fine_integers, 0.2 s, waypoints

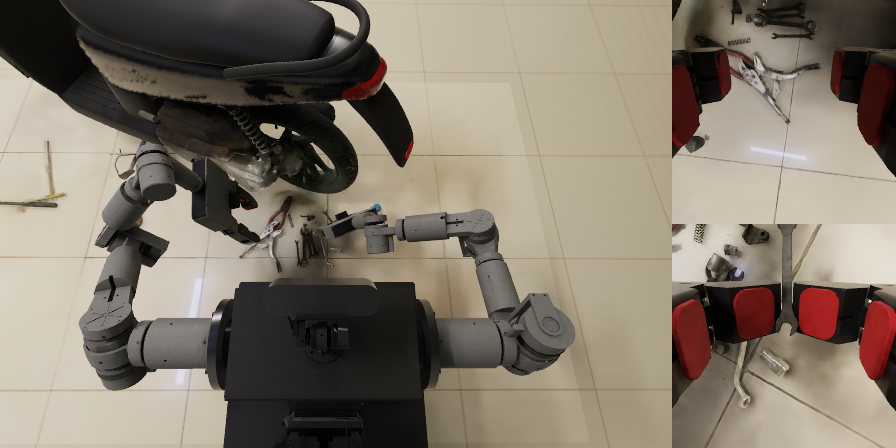R 470 -15 86, 29 27 -92, 45 -89 -12, 1. L 395 252 330, 3 -27 -96, -100 -9 0, 106. Camera -28 -15 1425, 36 -1 -93, 0 -100 1
46962,-1543,8589,-28203,-6348,-5130,140,39482,25183,32979,21692,-19841,3061,10600

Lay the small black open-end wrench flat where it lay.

47098,-1819,8266,-28417,-6608,-5099,0,39464,25175,32978,21691,-19843,3057,10600
